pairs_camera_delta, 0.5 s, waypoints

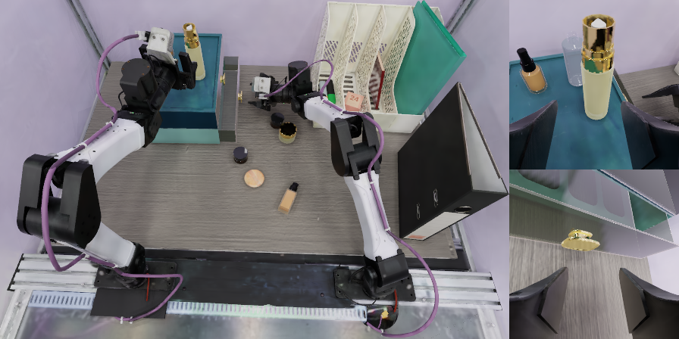R -9 -255 1028, -92 -14 36, 10 -99 -13, 57. L -190 -283 797, 27 -85 46, 96 24 -11, 66. Camera 834, 1 -48 -88

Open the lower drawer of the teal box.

R: position x=-8 y=+15 z=-32 rotation rx=-13.6 ry=+4.3 rz=+5.1 grip=-7 | L: position x=-4 y=+5 z=+4 rotation rx=-0.7 ry=+1.0 rz=-0.1 grip=+1
